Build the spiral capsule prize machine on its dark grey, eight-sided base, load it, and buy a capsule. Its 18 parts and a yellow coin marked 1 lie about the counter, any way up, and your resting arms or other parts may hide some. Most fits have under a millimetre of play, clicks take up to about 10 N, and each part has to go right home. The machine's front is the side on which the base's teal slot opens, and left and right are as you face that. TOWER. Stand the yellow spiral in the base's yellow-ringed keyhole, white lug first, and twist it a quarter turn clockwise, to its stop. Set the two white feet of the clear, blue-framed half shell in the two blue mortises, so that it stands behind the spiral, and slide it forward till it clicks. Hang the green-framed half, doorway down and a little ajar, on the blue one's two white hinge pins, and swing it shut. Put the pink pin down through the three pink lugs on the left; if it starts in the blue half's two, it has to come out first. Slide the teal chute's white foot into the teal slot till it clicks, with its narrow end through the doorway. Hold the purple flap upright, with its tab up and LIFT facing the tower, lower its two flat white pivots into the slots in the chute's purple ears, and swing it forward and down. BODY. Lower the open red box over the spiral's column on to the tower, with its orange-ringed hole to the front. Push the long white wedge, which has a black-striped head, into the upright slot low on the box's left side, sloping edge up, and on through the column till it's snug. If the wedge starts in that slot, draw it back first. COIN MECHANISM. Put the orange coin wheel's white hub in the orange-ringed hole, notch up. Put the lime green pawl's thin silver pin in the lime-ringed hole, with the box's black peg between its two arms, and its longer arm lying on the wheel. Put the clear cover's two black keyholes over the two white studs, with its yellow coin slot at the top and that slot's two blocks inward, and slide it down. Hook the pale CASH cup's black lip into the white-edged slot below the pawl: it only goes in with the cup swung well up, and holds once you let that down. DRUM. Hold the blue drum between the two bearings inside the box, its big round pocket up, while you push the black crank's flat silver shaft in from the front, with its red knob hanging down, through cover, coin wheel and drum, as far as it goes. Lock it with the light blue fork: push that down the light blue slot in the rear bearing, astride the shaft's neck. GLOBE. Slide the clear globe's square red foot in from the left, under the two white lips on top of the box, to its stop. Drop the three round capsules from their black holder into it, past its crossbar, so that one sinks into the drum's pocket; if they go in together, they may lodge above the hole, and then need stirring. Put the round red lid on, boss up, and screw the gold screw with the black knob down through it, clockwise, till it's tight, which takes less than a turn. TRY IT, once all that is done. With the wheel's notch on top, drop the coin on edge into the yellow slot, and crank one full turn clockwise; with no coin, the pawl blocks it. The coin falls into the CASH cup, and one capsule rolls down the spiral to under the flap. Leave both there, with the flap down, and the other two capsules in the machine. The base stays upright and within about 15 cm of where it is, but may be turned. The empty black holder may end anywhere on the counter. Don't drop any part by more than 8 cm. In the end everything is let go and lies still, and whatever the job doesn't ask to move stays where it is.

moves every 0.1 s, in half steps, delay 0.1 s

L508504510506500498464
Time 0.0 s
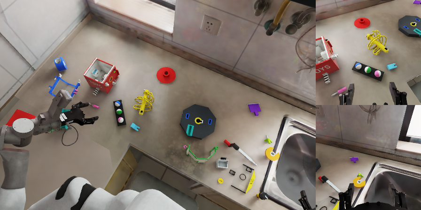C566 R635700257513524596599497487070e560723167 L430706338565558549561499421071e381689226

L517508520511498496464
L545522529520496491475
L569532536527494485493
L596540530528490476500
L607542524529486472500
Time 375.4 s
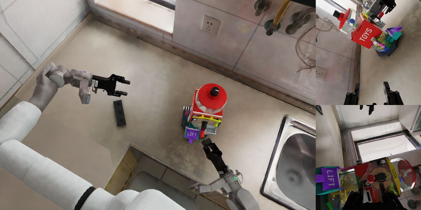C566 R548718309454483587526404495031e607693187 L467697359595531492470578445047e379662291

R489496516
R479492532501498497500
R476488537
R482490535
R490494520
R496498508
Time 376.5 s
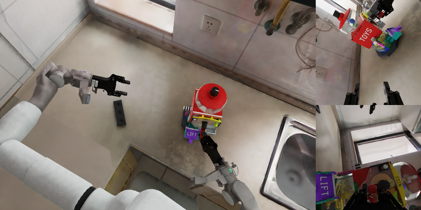C566 R544716316453483587525403494017e606696192 L467697359595531492470578445047e379662291

R498500501500500500484
hold
hold
hold
hold
R492498501
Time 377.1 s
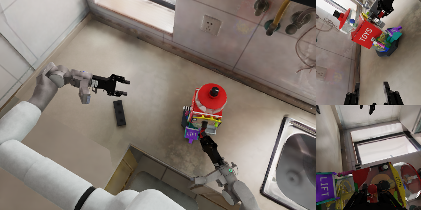C566 R544716316453483587525403494017e606697192 L467697359595531492470578445047e379662291

R484498503
R485496501
R485494501
R484494503
R488494502
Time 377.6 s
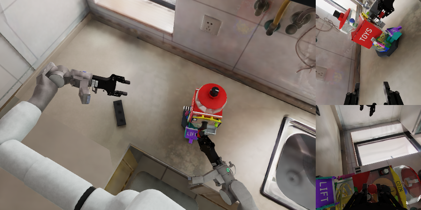C566 R541715317453483587525403494017e605697193 L467697359595531492470578445047e379662291

R490492501
R488490502
R490490501
R490488503
R490486503
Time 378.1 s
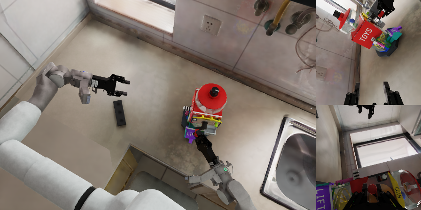C566 R538713317453483587525403494017e605698193 L467697359595531492470578445047e379662291

R492488502
R494488502
R497484503
R496486501
R498486501
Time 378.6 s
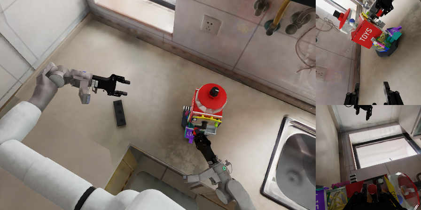C566 R537710318453482587525403494017e605698194 L467697359595531492470578445047e379662291

R500484500
R500484500
R502484499
R504482499
R504486499
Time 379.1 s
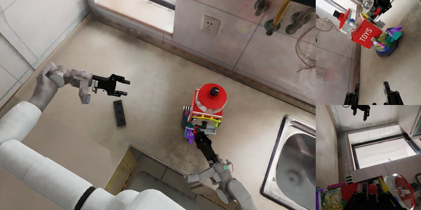C566 R537706317453483587525403494017e606696193 L467697359595531492470578445047e379662291

R506486500
R508484499
R508486499
R510488499
R512486498
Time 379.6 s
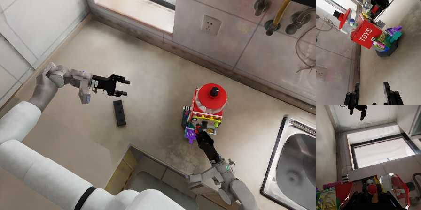C566 R538704317453483587525403494017e607695192 L467697359595531492470578445047e379662291

R510488499
R512490498
R516488497
R514490498
R516494499e498498488
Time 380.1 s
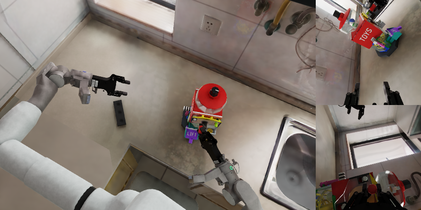C566 R541701317453483587525403494017e608693191 L467697359595531492470578445047e379662291

R518494498
R516496499
R518498498
R520500498
R518500498
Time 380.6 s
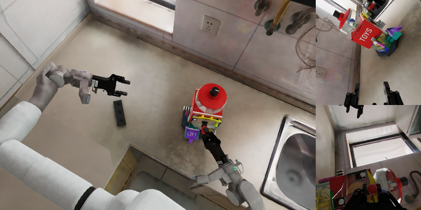C566 R544700316453483586525403494017e608692189 L467697359595531492470578445047e379662291

R518502498
R523504499
R519504500
R519508500
R520510498
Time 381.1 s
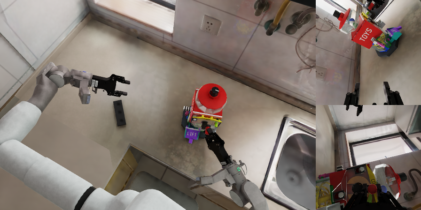C566 R547701315453482586525403494017e608690187 L467697359595531492470578445047e379662291

R518510498
R515512499
R515516499
R515516499
R513518500
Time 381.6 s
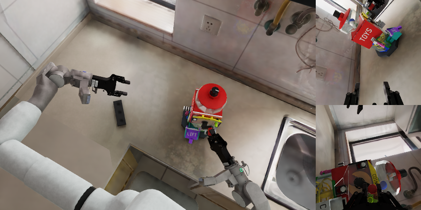C566 R550703315453482586525403494017e608690187 L467697359595531492470578445047e379662291

R510520499
R508518499
R506520500
R504524499
R504522499
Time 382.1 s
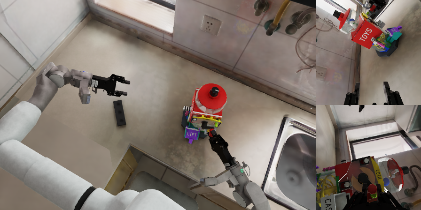C566 R552706315453482586525403493017e608691187 L467697359595531492470578445047e379662291

R500520500
R498522501
R498520501
R496522499
R492522501
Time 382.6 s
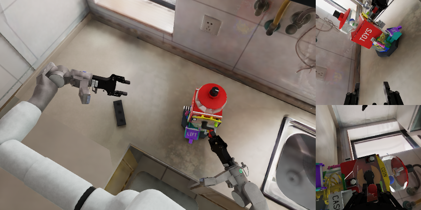C566 R552709315453482587525403493017e607692188 L467697359595531492470578445047e379662291

R492520501
R490516501
R487516500
R489514499
R487512500
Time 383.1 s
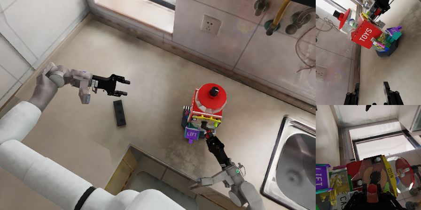C566 R550714315453483587525403494017e607694189 L467697359595531492470578445047e379662291

R486512502
R488508502
R486506502
R484506503e489516499
R485506501e491516499
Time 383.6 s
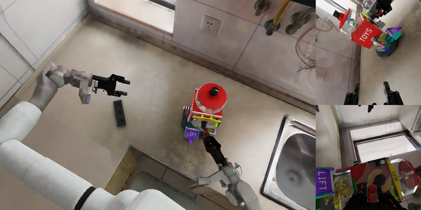C566 R546716316453483587524403494017e606697190 L467697359595531492470578445047e379662291

R488502502
R484500503
R486498502
R492498501
hold
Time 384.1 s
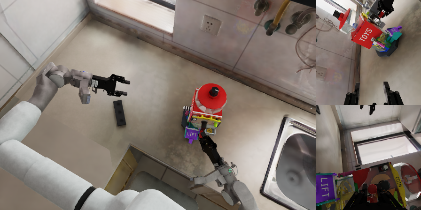C566 R544716316453483587525403494017e604699190 L467697359595531492470578445047e379662291

hold
hold
hold
hold
hold
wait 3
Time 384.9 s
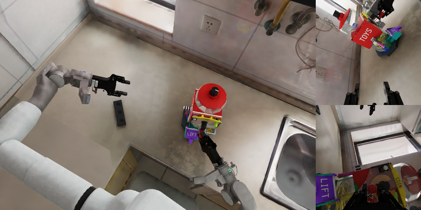C566 R543716316453483587525403494017e604699190 L467697359595531492470578445047e379662291

hold
hold
hold
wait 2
R500500500500500500514
R500500500500500500514
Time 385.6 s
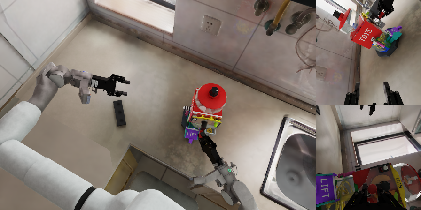C566 R543716316453483587525403494018e604699190 L467697359595531492470578445047e379662291

R502500499500500500512
R503504501
R503504501
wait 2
R506504492
R511504482
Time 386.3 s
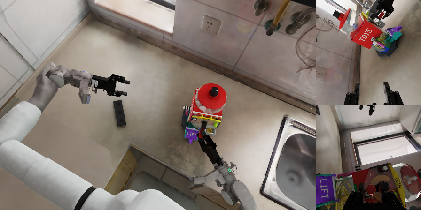C566 R544716316453482586525403494030e605698189 L467697359595531492470578445047e379662291

R522510459
R529514440
R537520427
R539522420
R536522429
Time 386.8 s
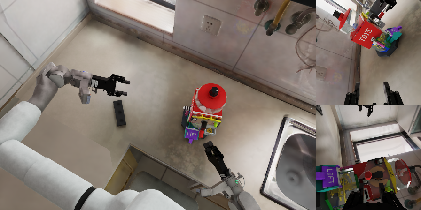C566 R552718302453481586525403492030e606691181 L467697359595531492470578445047e379662291

R529520440
R518514458
R510512472
R502506487
R498504494
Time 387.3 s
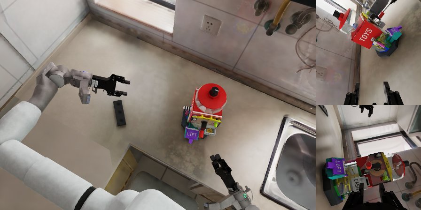C566 R556720293453482587525403493030e608684176 L467697359595531492470578445047e379662291

hold
hold
hold
hold
hold
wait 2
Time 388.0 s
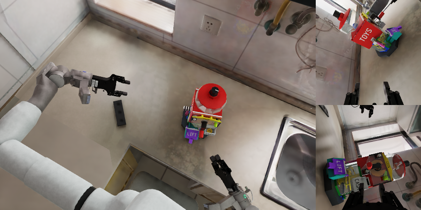C566 R556721293453482587525403494030e608684175 L467697359595531492470578445047e379662291

hold
hold
hold
hold
hold
